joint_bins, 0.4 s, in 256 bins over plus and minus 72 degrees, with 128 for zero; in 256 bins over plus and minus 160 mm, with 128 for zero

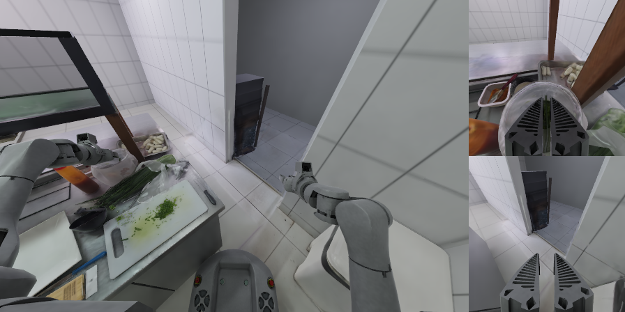R joints -70 -5 4 -150 26 -79 -23, 499 -238 128, 77 -4 -64, -5 -100 0, 37. L joints 48 53 -22 -82 -58 56 13, 591 705 140, 66 33 -67, 46 -89 1, 17. Base. Camera 65 27 654, 74 0 -67, 3 -100 2

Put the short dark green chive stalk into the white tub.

128 128 128 128 128 128 128 82 162 146 99 115 127 136 91 38 128 128 128
